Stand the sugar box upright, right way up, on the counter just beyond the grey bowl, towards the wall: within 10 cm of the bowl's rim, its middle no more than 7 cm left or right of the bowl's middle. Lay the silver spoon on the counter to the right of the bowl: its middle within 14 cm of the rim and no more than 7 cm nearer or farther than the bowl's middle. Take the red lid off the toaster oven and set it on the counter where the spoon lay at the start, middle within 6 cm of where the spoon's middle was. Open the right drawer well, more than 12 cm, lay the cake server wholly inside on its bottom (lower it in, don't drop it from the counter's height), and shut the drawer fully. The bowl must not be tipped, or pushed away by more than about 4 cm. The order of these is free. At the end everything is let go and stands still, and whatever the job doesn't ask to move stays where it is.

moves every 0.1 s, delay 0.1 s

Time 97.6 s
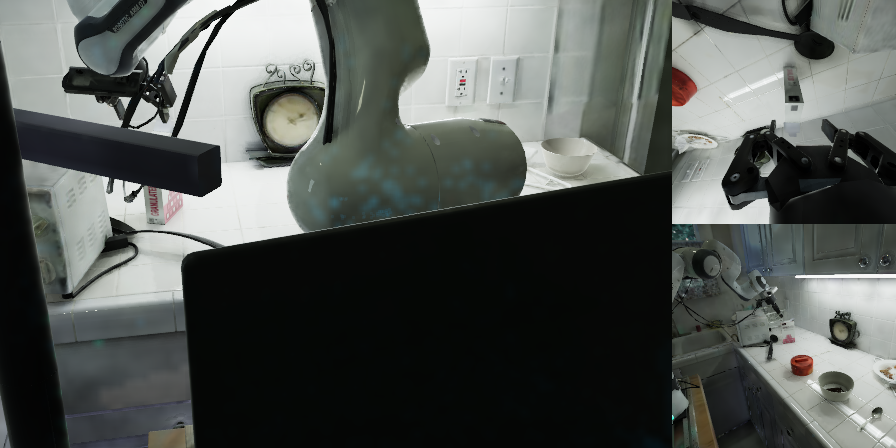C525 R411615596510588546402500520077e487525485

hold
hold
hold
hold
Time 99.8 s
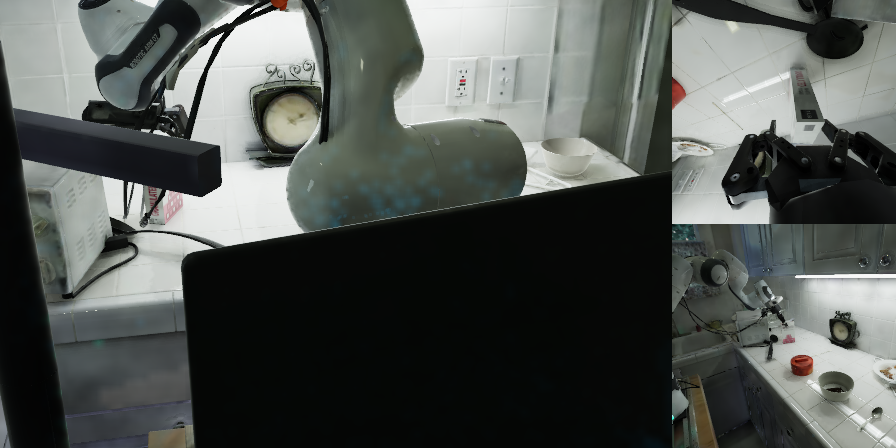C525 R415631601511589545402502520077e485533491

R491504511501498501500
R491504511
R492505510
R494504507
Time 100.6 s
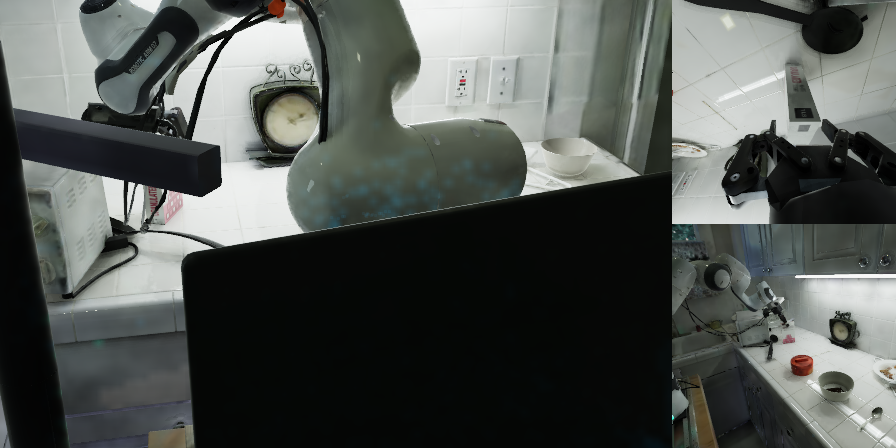C525 R413633605509589546402500518077e484537493

R501498498
R502499498
R503499498
R503499498
R503499498
R503499498
R503499498
R503499498
R502499498
R502499498
R502499497
R502499497
R502499497
R501499498
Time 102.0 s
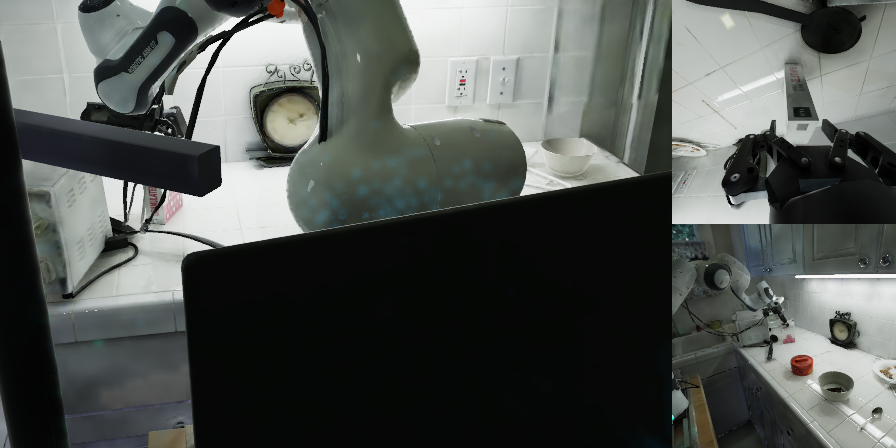C525 R413633605509588546402500518077e484537493

R501500498
hold
hold
hold
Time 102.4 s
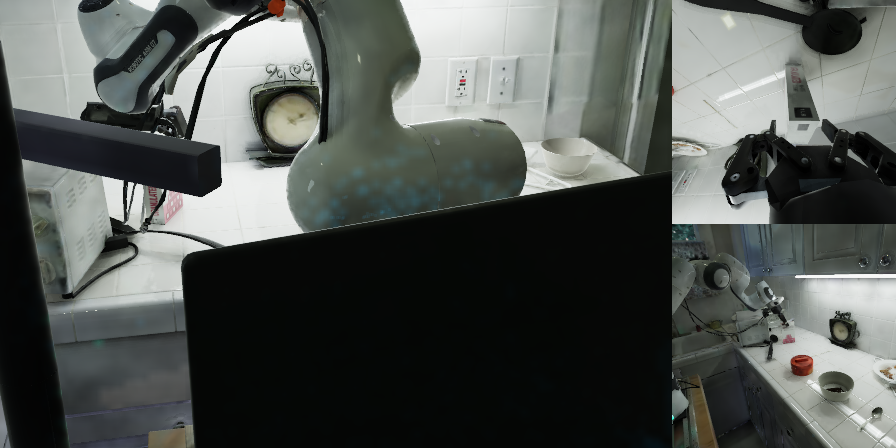C525 R413632604509588546402501518077e484536493

hold
hold
R500500500500500501460
R500500500500500501460
R500500500500500501460
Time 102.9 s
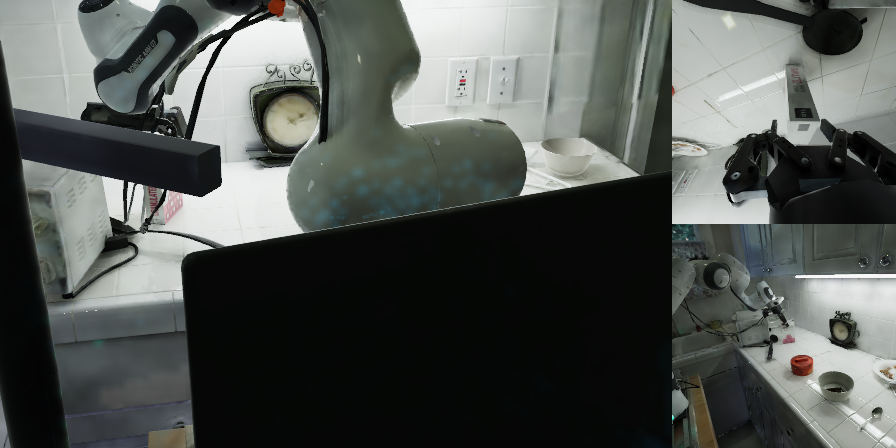C525 R413632604509588546402501518069e484536493

R499500501500500501460
R499500501500500501460
R499500501500500501460
R499500501500500501462
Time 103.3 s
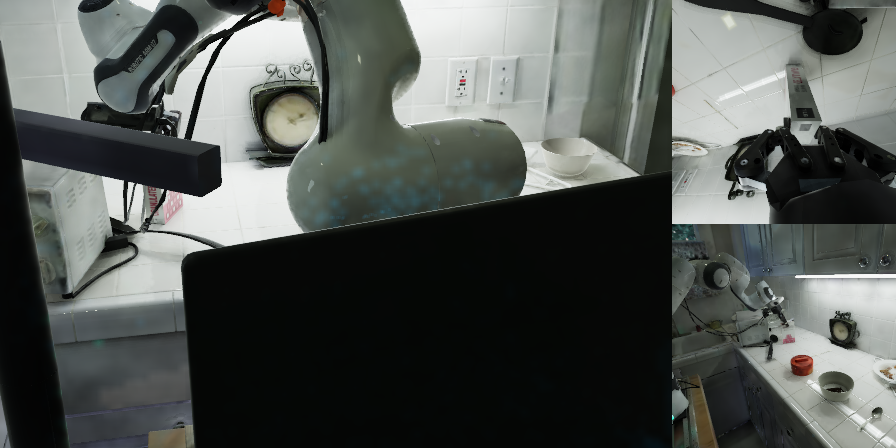C525 R413632604509588546402501518037e484536493

R499500501500500501463
R504481502500500501463
R509461502
R523458505500499501490
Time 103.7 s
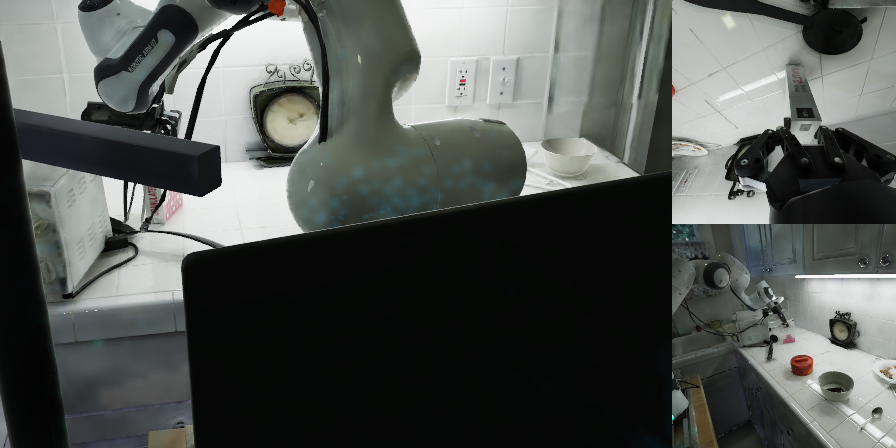C525 R413632604509588546402501518037e484536493

R536461506500497500490
R546471505499495499490
R535483501499495499490
R533491501499494501490
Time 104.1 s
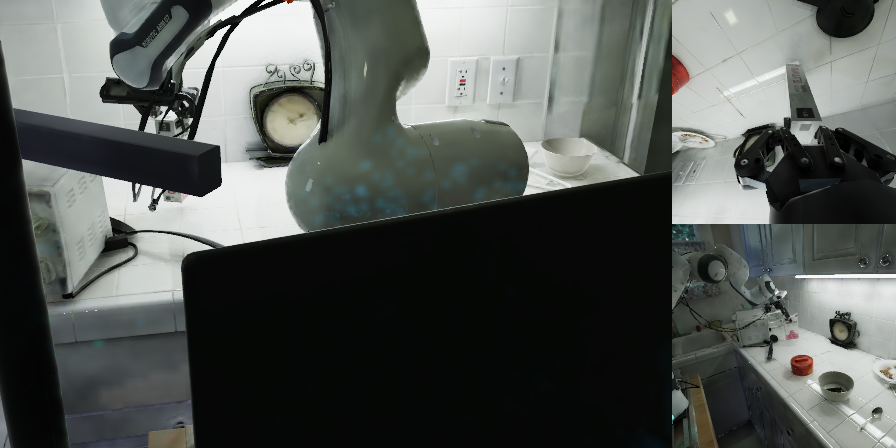C525 R422622608509588547402501519037e489530491

R532495501499494501490
R537495503500493502490
R529494503500494502490
R532492504500494502490
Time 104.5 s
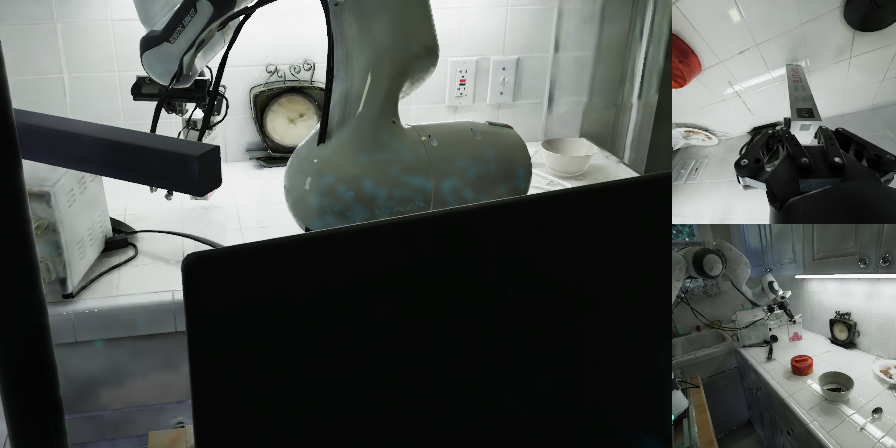C525 R435622610508588546401502515037e496525490

R533491504500494501490
R536490505500494501490
R527490504501495501490
R529491505501494502490
